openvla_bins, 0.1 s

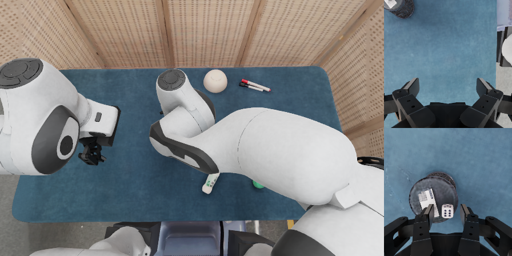R -47 -5 803, 1 34 94, 33 89 -32, 40. L -250 45 603, 1 39 92, -9 92 -39, 85. Camera 880, -1 -34 -94

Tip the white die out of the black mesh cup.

128 128 128 128 128 128 107 128 128 128 128 128 128 255
